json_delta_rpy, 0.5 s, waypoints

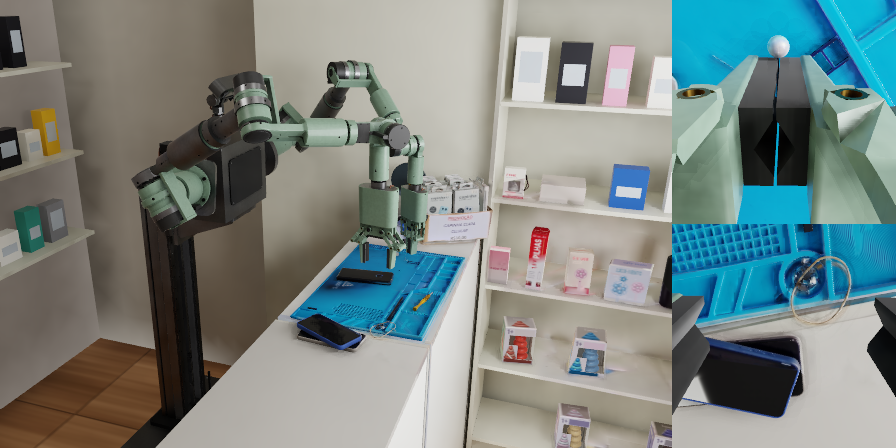R 532 -267 170, 1 -1 -100, 98 -20 1, 60. L 521 151 45, -1 -1 -100, 80 -61 0, 1. Camera 937 -1676 804, -32 88 -34, 94 34 0

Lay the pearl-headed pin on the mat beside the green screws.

{"right": {"position": {"x": -0.1, "y": -0.1, "z": 0.0}, "grip": 0.82}, "left": {"position": {"x": 77.5, "y": 11.4, "z": -5.4}, "rotation": {"roll": -0.1, "pitch": -0.1, "yaw": 30.7}, "grip": 0.00}}
